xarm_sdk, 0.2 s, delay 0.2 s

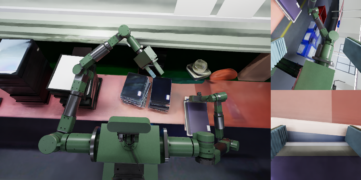R 426 -519 32, 39 -2 -92, -2 -100 1, 86. L 381 -136 457, -60 -65 -46, -31 -34 89, 86. Camera -100 -15 1176, 46 0 -89, 3 -100 2
right.set_servo_cartesian([425.6, -519.5, 32.3, 179.5, -22.8, -1.2])
right.set_gripper_position(850)
left.set_servo_cartesian([380.8, -136.2, 456.6, 117.3, 0.1, -42.6])
left.set_gripper_position(850)

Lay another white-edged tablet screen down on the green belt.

right.set_servo_cartesian([400.9, -518.7, 33.7, 179.7, -22.4, -0.9])
left.set_servo_cartesian([380.6, -136.1, 456.7, 117.3, 0.1, -42.6])
left.set_gripper_position(846)
